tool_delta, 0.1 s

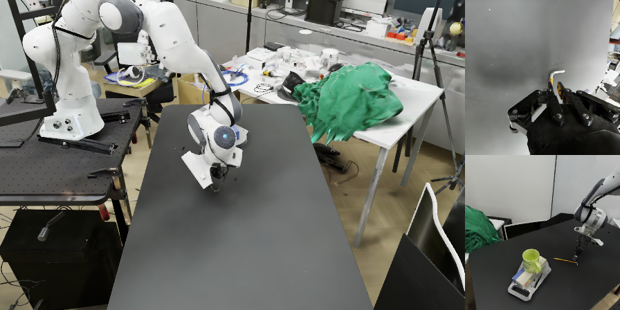R -87 848 1110, -20 79 58, -58 -57 58, 16. Camera 876, 0 58 82, 100 0 0

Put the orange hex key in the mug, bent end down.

R502501501500501500500
